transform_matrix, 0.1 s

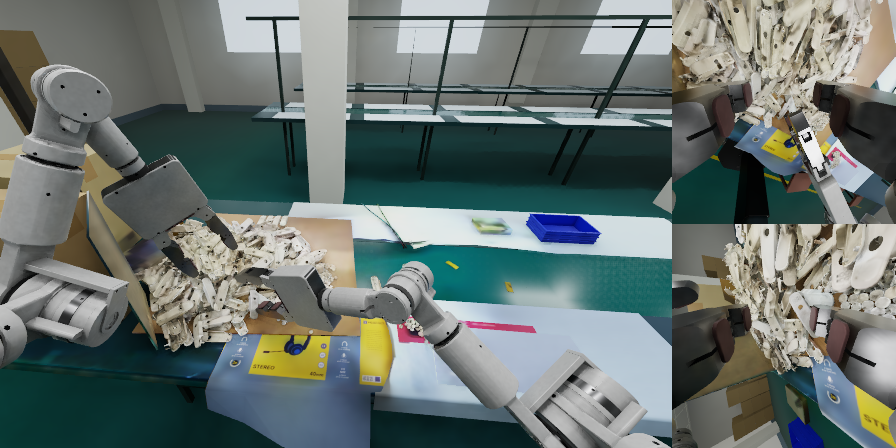R 593 231 73, 48 74 -47, -25 -39 -89, 101. L 629 332 173, 22 -20 -95, 57 -77 30, 102. Base. Camera 57 -1 662, 83 0 -55, 0 -100 0
right matrix: 0.839 -0.251 0.484 0.593 -0.545 -0.392 0.741 0.231 0.004 -0.885 -0.465 0.073; gripper: 0.101
left matrix: 0.794 0.566 0.222 0.629 0.605 -0.769 -0.205 0.332 0.055 0.297 -0.953 0.173; gripper: 0.102
base: 0.000 0.000 0.000

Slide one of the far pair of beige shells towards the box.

right matrix: 0.842 -0.248 0.479 0.592 -0.539 -0.394 0.744 0.229 0.004 -0.885 -0.465 0.073
left matrix: 0.794 0.566 0.222 0.629 0.605 -0.769 -0.204 0.332 0.055 0.296 -0.953 0.173
